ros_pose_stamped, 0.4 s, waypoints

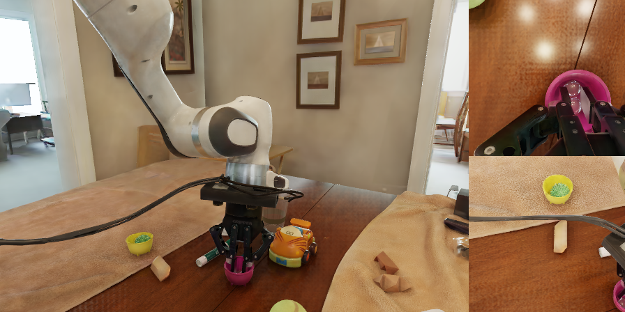R 550 -62 18, -26 -16 -95, -55 84 1, 18. Camera 189 -459 404, 64 72 -26, 75 -66 0
pose: {position: {x: 0.5504, y: -0.0620, z: 0.0184}, orientation: {x: 0.283, y: -0.947, z: 0.042, w: 0.148}}
gripper: {position: 0.0184}

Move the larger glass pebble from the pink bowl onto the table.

pose: {position: {x: 0.5505, y: -0.0629, z: 0.0329}, orientation: {x: 0.283, y: -0.947, z: 0.041, w: 0.148}}
gripper: {position: 0.0000}
